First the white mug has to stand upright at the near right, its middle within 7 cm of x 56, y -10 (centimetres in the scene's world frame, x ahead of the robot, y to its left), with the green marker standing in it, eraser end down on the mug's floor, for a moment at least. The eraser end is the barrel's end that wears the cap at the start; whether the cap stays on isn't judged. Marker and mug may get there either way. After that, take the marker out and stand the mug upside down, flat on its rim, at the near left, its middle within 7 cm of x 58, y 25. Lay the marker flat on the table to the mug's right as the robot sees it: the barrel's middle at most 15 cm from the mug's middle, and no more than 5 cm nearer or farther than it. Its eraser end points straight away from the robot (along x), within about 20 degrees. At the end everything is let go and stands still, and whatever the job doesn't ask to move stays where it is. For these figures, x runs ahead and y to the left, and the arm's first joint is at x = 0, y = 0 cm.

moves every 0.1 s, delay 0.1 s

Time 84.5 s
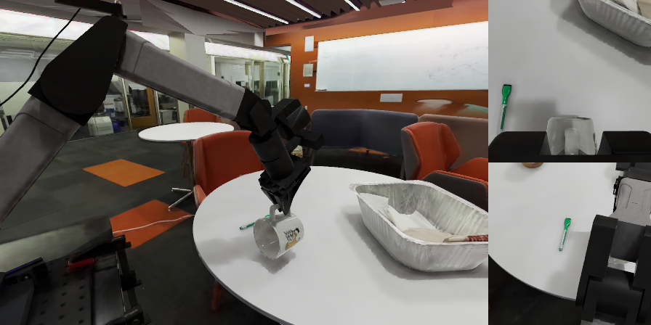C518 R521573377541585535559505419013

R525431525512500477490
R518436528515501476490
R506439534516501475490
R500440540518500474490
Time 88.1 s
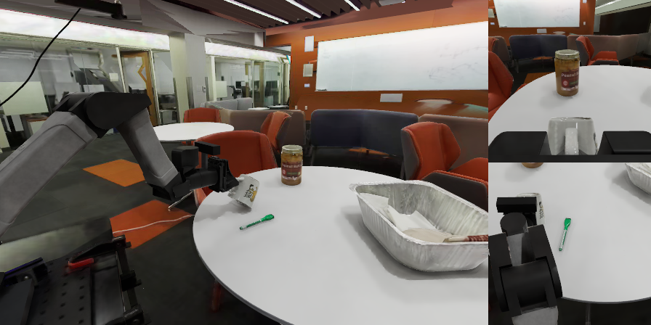C518 R493579438571510569570500428012

R477526487502499497490
R477531487
R479533489
R481536490496499500490
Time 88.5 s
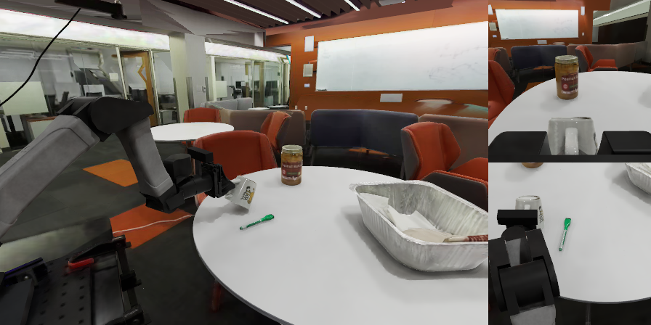C518 R490581435572501569569502428012

R482539491494499501490
R482541491493498502490
R482543491492498503490
R481545491490498503490
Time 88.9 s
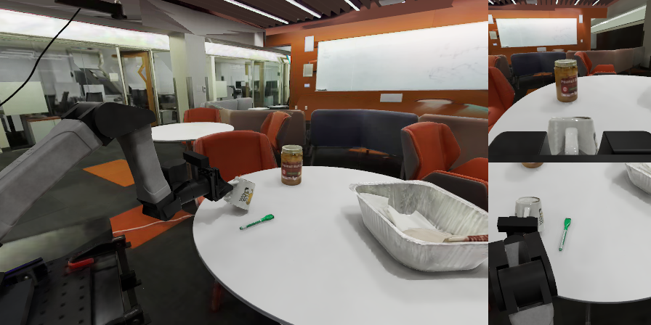C518 R489581434573496568569504427012

R482545492490498504490
R482547491489498504490
R482550491488497505490
R481551491488497505490
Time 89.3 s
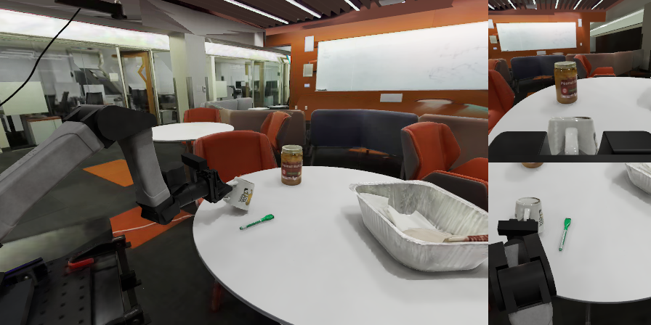C518 R488582433573494568568504427012

R482550491487497505490
R482550492487497506490
R482550492486497506490
R483550492486497506490
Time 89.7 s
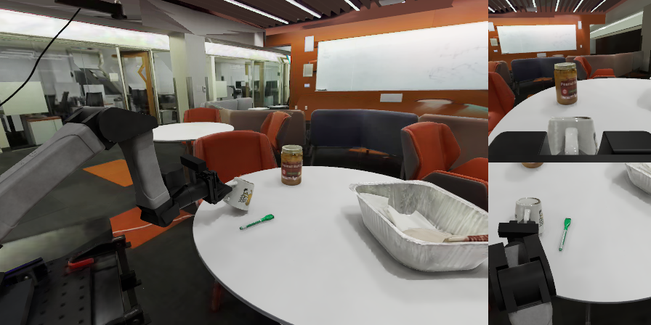C518 R488582433573493568568505427012

R483550492486498506490
R483550492486498506490
R484549492486498506490
R487546493486498506490
R493539493487499506490
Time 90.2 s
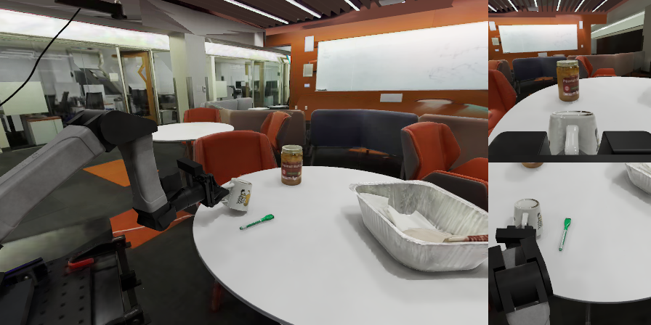C518 R484586432572494569569504428012

R499528494489500505490
R502519495492500504490
R503513497494500503490
R502506498497500501490
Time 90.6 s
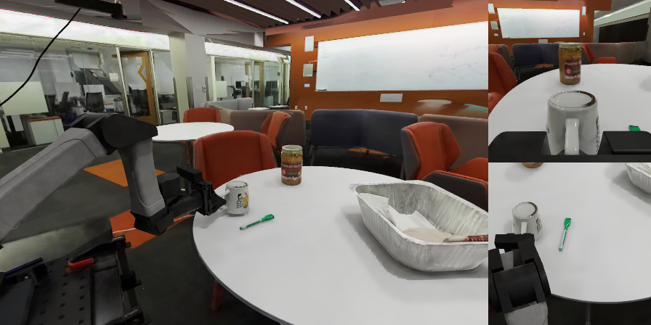C518 R482593431572503570570500428012

R502501500
R502495501
R503493502
R503493502
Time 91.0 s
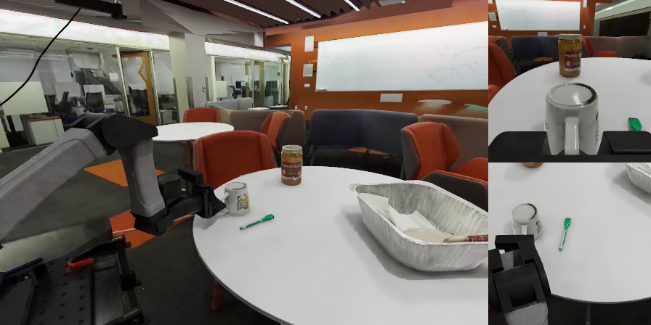C518 R482596430572507570570499428012

R502493502
R502493502
R502493502
R502493502
R502493502
R502494502
R502494502
R502494502
R502494502502500499524
R502494502502500499524
R501494502502500499522
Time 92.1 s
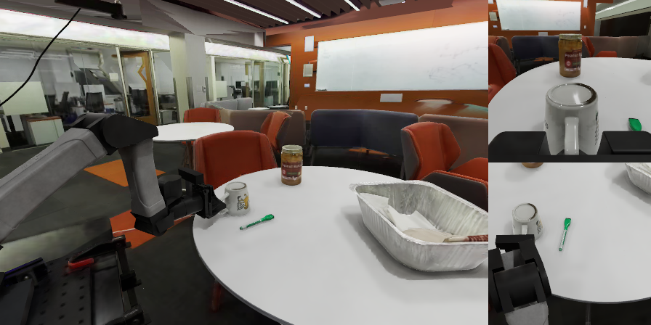C518 R483596430571507570570499428024

R500494503
R499494503
R499494503
R499494503
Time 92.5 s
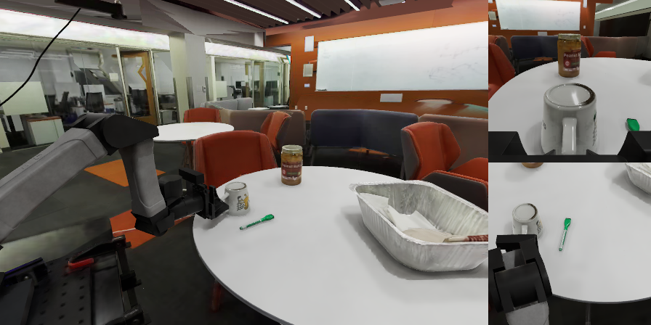C518 R483596430572507569570498428036

R499494503
R496490500500500501500
R493486497499500503500
R487476489494500508500
R481465482490500512500
R479451483488500516500
R478446485487501517500
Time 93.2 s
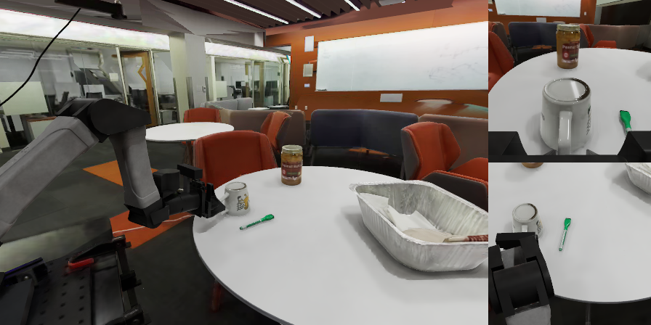C518 R480592425571517568570497428036

R475458483484500519500
R472477476480500522500
R473500473479500521500
R475511474480500519500
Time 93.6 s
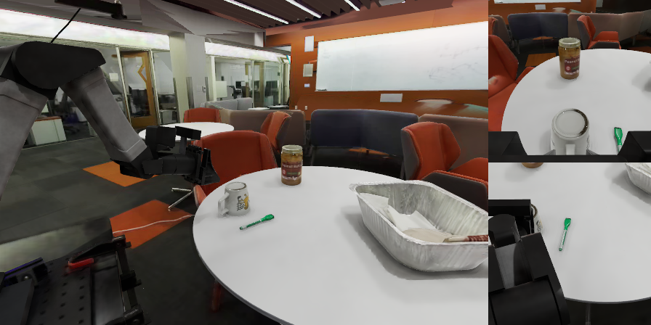C518 R477570424568529567570500428036

R481513481486500513500
R486505488492500509500
R491495495497500505500
R493488499
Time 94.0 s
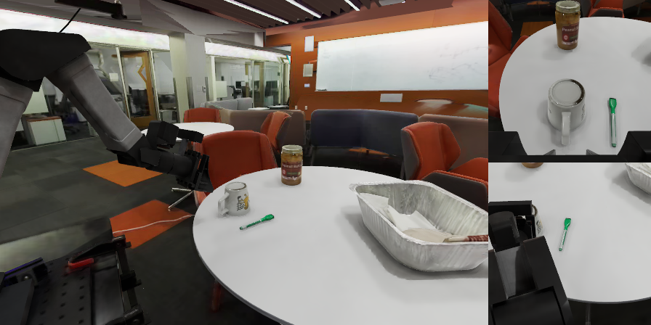C518 R473577418564548560570498428036

R495484502
R496482504503500501500
R497482505504500500500
R498488504
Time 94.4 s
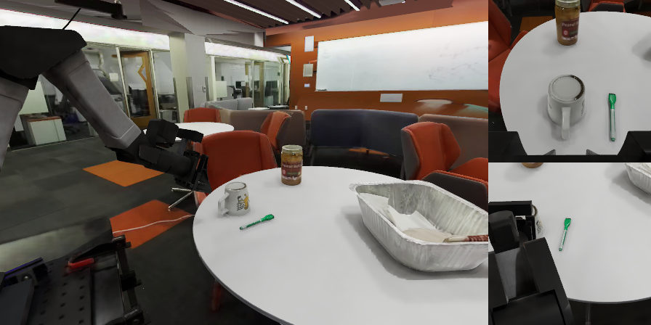C518 R472575418563549560570498428036

R499496502
R499503499
R500504499
R500504499
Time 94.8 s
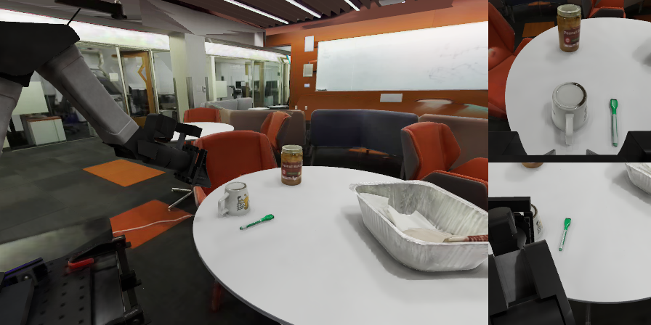C518 R471572419563548561570500428036

R500504499
R500504499
R500503499
R500503499
R500503499
R500503499
R500503499
R500503499
R500503499
R500503499
R500503499
R500503499
R500503499
R500503499
R500503499
R500503499
R500503499
R500503499
R500503499
R500503499
R500502499
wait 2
